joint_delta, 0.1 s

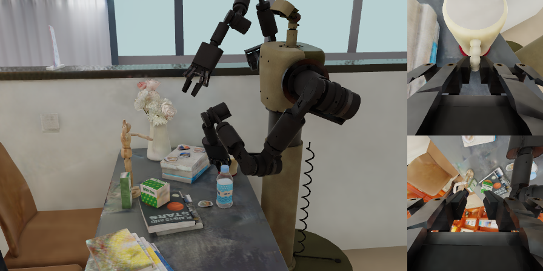R joints 70 96 -26 -103 -51 -40 35, 386 -47 417, 49 30 -82, -78 57 -26, 31. L joints -112 -109 155 -86 -38 89 44, 240 -91 51, -28 -48 -83, -86 50 0, 15. Camera 492 1494 791, -10 -93 -34, -99 10 0

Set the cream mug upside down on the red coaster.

R493502507518507480488501 L500498504504504499496485
